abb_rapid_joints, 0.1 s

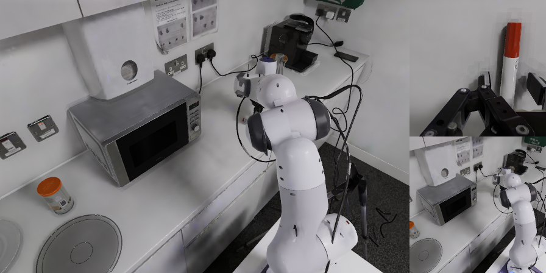R joints -21 33 -27 -90 17 119 -76, 508 -467 18, 1 0 -100, -40 92 0, 51. Camera -2 398 856, 51 -50 -70, -70 -71 -1
MoveAbsJ [-20.8,33.4,-27.0,-90.2,17.4,119.2,-76.1], vmax, fine, tool0;
g_MoveTo 50.6;

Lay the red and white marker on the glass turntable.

MoveAbsJ [-20.7,33.4,-27.0,-90.1,17.4,118.7,-76.0], vmax, fine, tool0;
